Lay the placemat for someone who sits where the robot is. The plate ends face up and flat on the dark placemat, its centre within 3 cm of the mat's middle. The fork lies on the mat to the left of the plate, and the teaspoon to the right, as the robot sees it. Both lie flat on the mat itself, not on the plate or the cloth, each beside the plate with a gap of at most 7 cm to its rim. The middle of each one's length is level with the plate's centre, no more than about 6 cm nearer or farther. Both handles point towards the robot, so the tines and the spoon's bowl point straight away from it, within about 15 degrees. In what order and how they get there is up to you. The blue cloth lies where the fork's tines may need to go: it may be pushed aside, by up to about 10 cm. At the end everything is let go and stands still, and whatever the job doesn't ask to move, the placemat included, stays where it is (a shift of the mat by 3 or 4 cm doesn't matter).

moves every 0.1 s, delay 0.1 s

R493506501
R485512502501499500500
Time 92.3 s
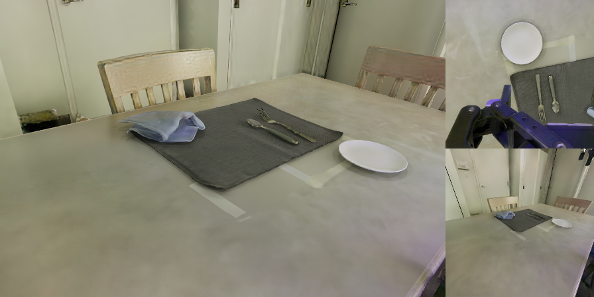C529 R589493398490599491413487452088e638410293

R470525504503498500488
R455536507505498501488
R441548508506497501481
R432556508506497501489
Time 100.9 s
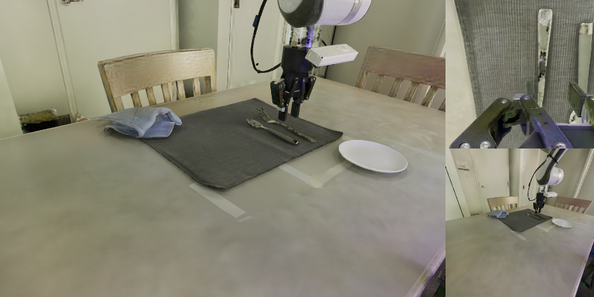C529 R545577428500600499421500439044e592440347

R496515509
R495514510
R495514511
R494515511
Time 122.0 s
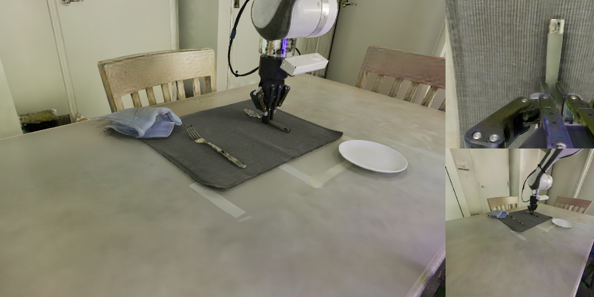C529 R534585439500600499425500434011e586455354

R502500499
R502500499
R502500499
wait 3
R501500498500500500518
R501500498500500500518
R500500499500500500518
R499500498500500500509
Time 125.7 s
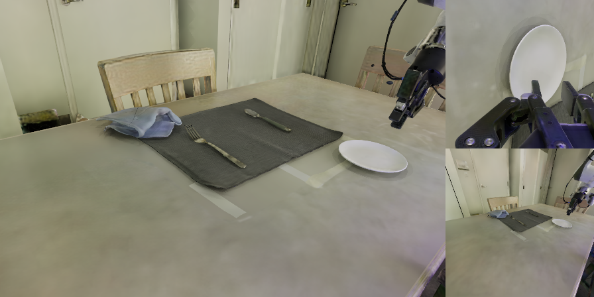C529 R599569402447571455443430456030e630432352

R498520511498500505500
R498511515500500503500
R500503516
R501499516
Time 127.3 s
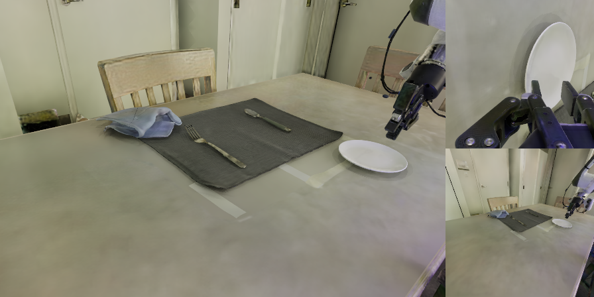C529 R598574405443568454447427457030e632438358

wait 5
R501502501
R501505501
R501506502
R501509503
R501512504
R502514505
R502516506
R502518507
R502518507
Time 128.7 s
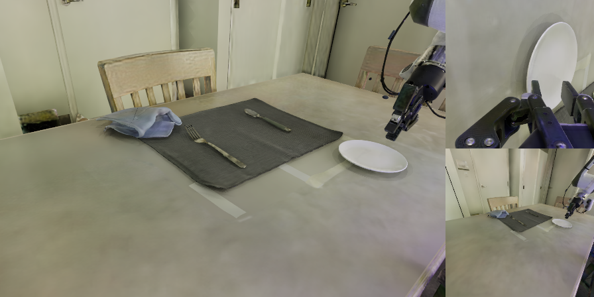C529 R598575405443568453447427458030e632439358

R501518507
R501519506
R501517506
R501518506
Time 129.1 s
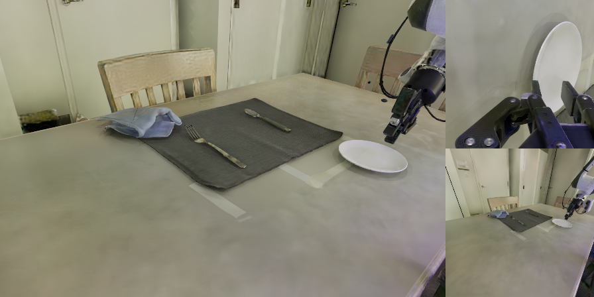C529 R598578406443567453447426458030e633441360

R501519506
R501518506
R501519506
R501520506
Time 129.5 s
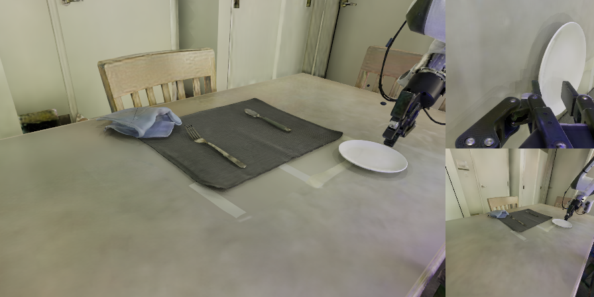C529 R598579406443567453447426458030e633442361

R501519506
R500520506
R500520506
R500518506
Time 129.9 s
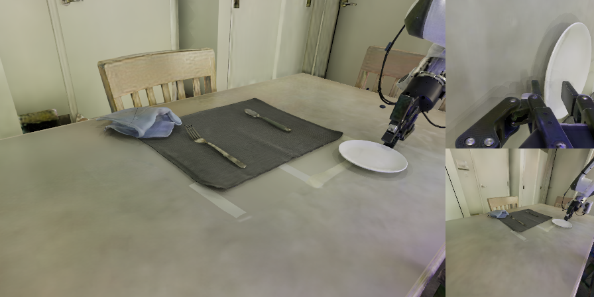C529 R598582406443567453447426458030e633443362

R500500500500500500500
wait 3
R497501497
R494501495
R492501494
R492502492
R491502491
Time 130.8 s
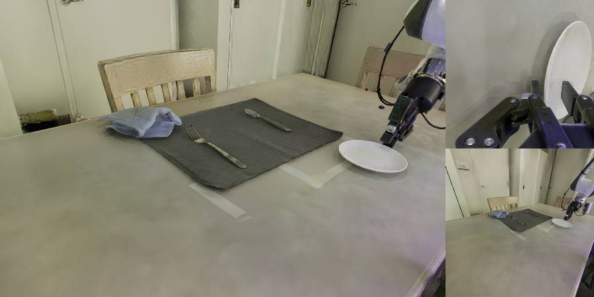C529 R597582405443567453448426459030e633444362

R491502491
R492502491
R494502494501500498470
R496502495502500498470
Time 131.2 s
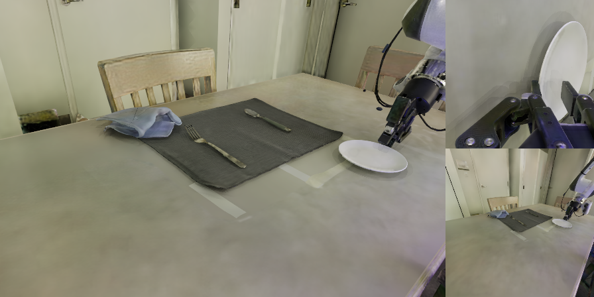C529 R595581403442566452448425459028e632443362

R498503497502500498474
R498503498502500498483
R498503498502500498493
R498504498502500498494
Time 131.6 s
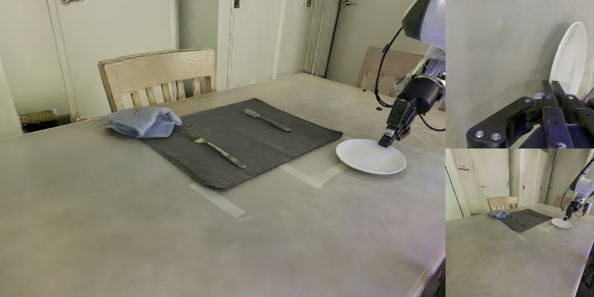C529 R595581403442565452448424460006e632443361

R498504498502500498494
R499504499502500498494
R500505499
R501505499
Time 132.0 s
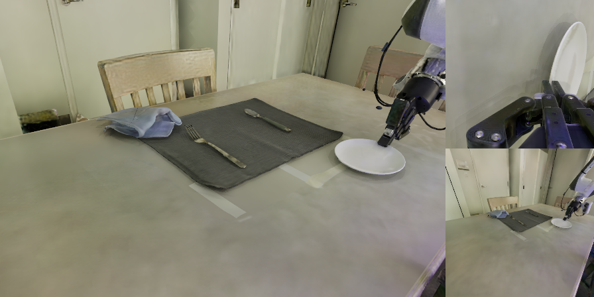C529 R594581403442567453448426459006e632442360

R502506500
R502506500
R502506500
R502506500
R502506500
R502506500
R502506500
R502505500
R502505500
R502505500
R502498500
R502490500
R497474502
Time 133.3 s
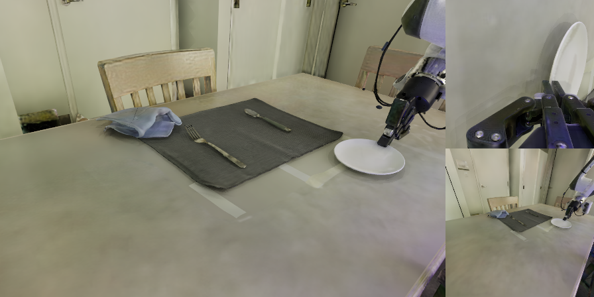C529 R594581403443567453447426458006e631440359

R492458504499500501494
R472450512498501502494
R453447518496503503494
R435459523494503503500
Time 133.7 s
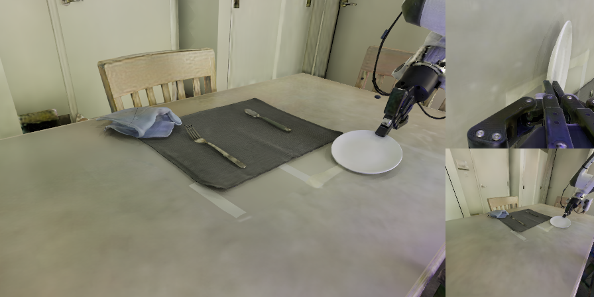C529 R589572406442568456447427456004e629437357

R425471526493502503500
R421483529493502504500
R421490532493502504496
R422496536493503504496
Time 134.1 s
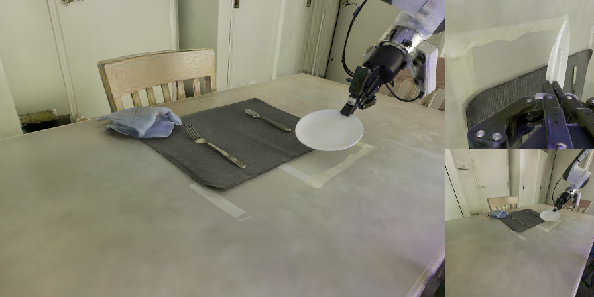C529 R566565411440567456448426458004e623438357

R423500540493503504496
R423502542494504504496
R422502544494504504496
R430507541494504504496
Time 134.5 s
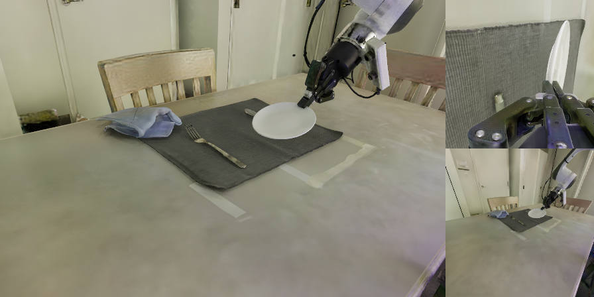C529 R543565419438564455449423461004e615446362

R437512538494503504496
R455520532495503504496
R470525526495503504496
R484525521495503503496
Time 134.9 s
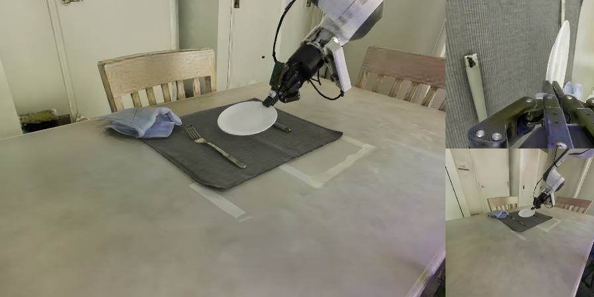C529 R528569425436562455450422463004e610456366

R493522517495502503496
R497516514496502502496
R497511512496502502496
R498508510497501502496
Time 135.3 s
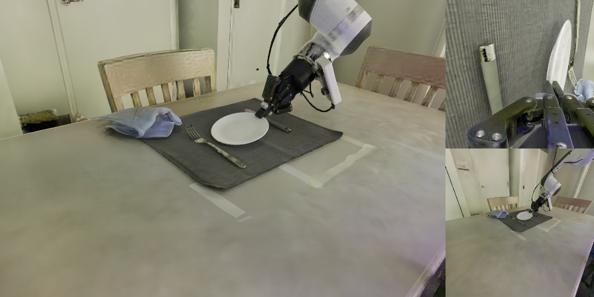C529 R525576427435561455450421465004e608464369

R500510509497501501496
R501511508497501501496
R502513508497501501496
R502512507497501501496
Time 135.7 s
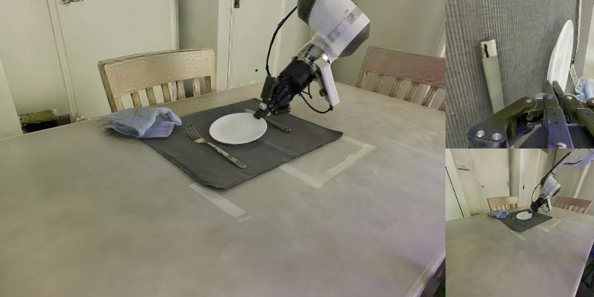C529 R524577427434560455451420465004e608465370

R502511507
R503510507
R503509507
R503509506
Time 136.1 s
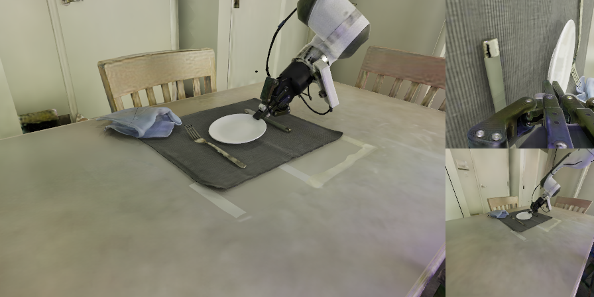C529 R524578428434560455451420465004e608466370

R503509506
R503508506
R503508506
R503508506498500500529
R503508506498500500529
R503507506498500500527
R503502506498500500518
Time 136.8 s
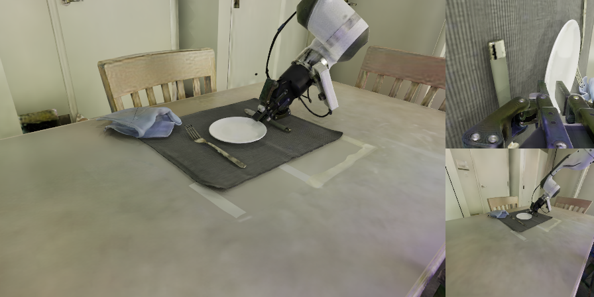C529 R524580428433559455451420466020e608467370

R503499506499500500509
R503500501
R503499500
R503500500
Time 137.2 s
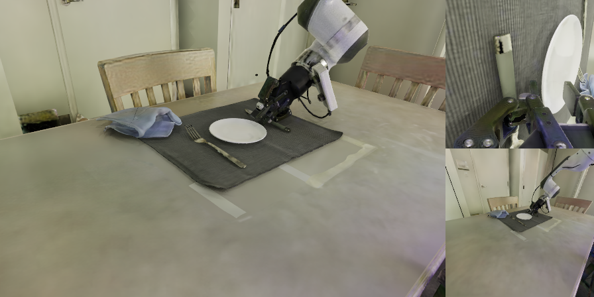C529 R524580429432558455451419467034e608469371

R503500499
R503500499
R503500499
R503500499
R506495502
R510490504
R513478506
R515465507
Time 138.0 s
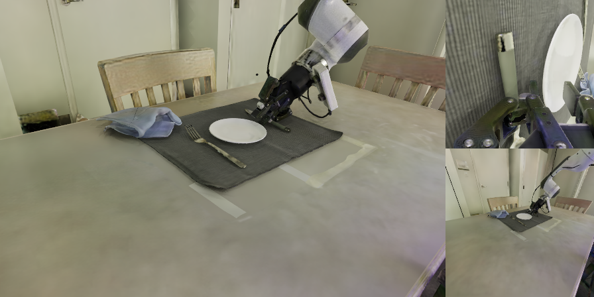C529 R525580430433559455451419467034e609469371

R513448505
R511434501
R511426495499498499510
R511423489499498498510
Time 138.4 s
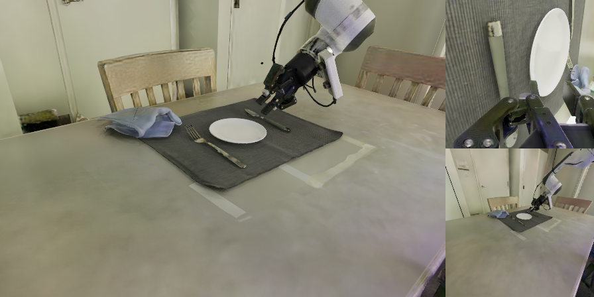C529 R527570434432558456452419467035e611466371

R513432483499498498518
R515442478499498498511
R515456477499498498514
R514466477498498498505
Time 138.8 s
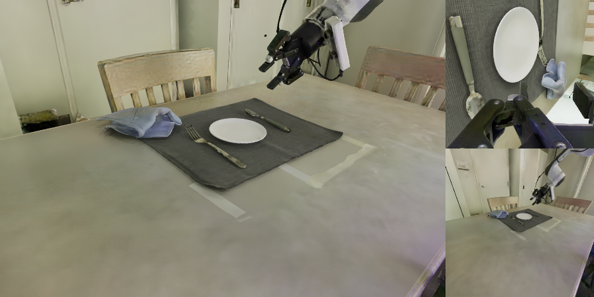C529 R528553435432559456452419467055e612456367

R512477480498498498500
R510483482
R509487484
R508488486
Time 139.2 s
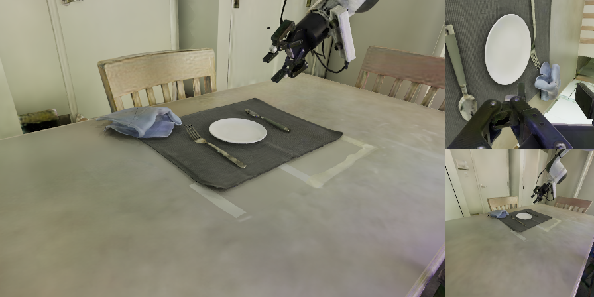C529 R530549433433559455452419467060e613452365

R508488487
R508487487
R507488489
R505490492
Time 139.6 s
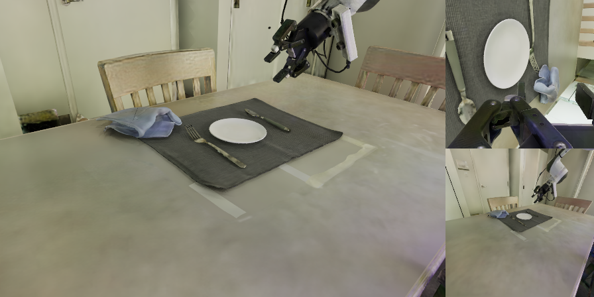C529 R531548431433559454451419467060e614450364

R503494495
R501499498
R500502500
R499504501
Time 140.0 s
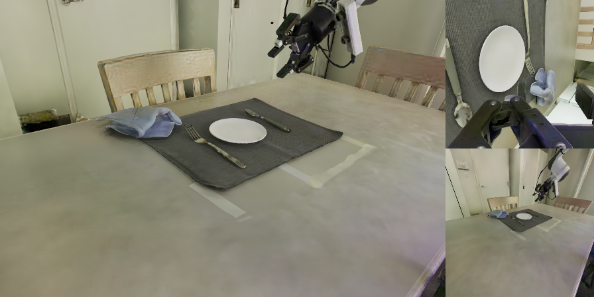C529 R532545429434559454451419467060e614447363

R499503502
R498502503
R498502503
R498502503
R498502503
R498502503
R498502503
R498502503
R498501503
R498501503
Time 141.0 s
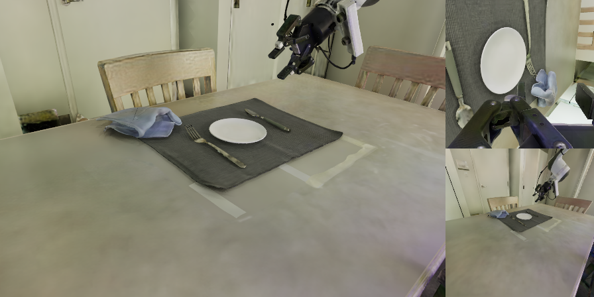C529 R532546429434559454451419467060e614448363

R498500502
R498500501
hold
hold
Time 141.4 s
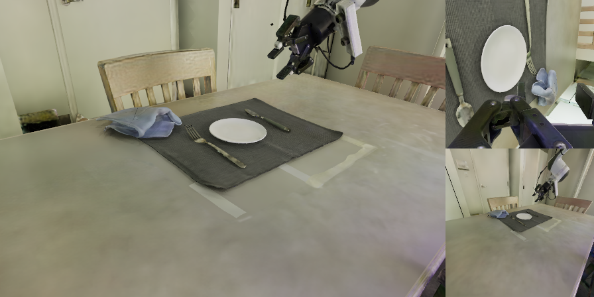C529 R532546430434559454451419467060e614448363

hold
hold
hold
hold
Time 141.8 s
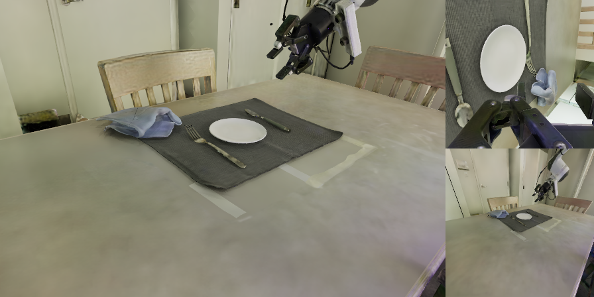C529 R531546430434559454451419467060e614448363

hold
hold
hold
hold
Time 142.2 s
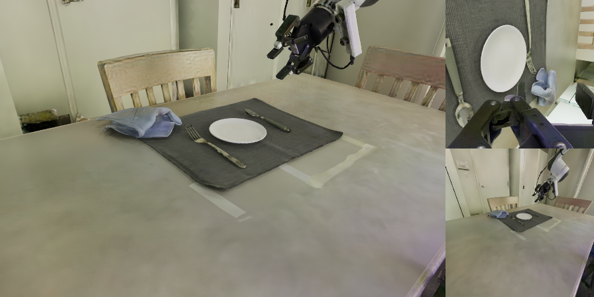C529 R532546430434559454451419467060e614448363

hold
hold
hold
hold
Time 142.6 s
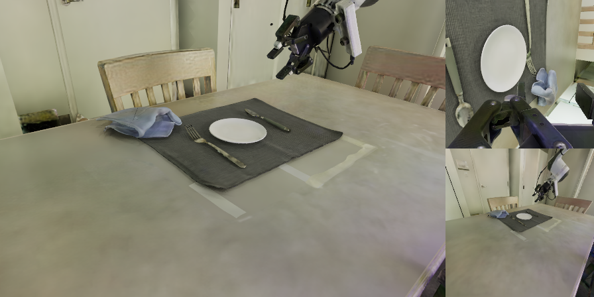C529 R532546430434559454451419467060e614448363

done
